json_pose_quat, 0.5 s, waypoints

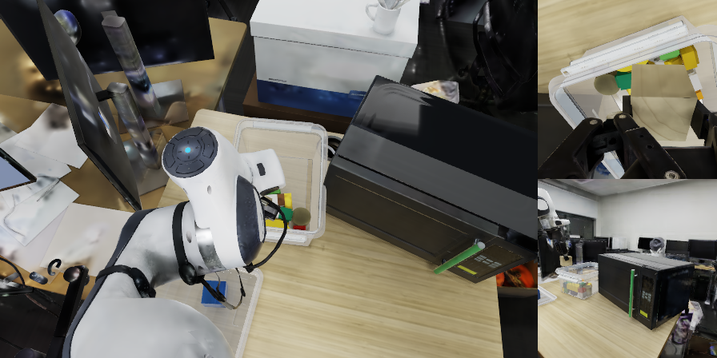R 523 123 224, 26 -13 -96, 23 97 -7, 52. Camera 244 18 889, 46 13 -88, 27 -96 0
{"arm": {"position": [0.523, 0.123, 0.224], "rotation": [0.137, 0.108, 0.984, -0.049], "gripper": 0.052}}

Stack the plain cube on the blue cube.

{"arm": {"position": [0.385, 0.170, 0.212], "rotation": [0.146, -0.058, 0.987, -0.025], "gripper": 0.012}}
